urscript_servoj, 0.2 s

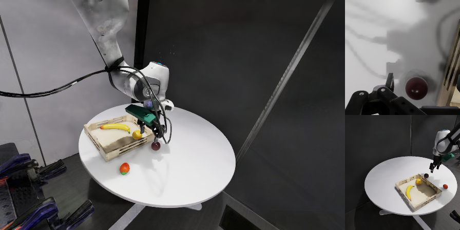R joints -16 33 8 -115 -8 149 -3, 597 -77 126, 0 0 -100, -3 100 0, 88. Camera 196 -428 532, 77 47 -44, 59 -78 20
servoj([-0.2827, 0.5826, 0.1476, -2.0153, -0.1407, 2.5962, -0.0568])
rq_move(2)

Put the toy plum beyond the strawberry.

servoj([-0.2423, 0.7670, 0.1299, -1.7662, -0.1494, 2.5262, -0.0298])
rq_move(0)
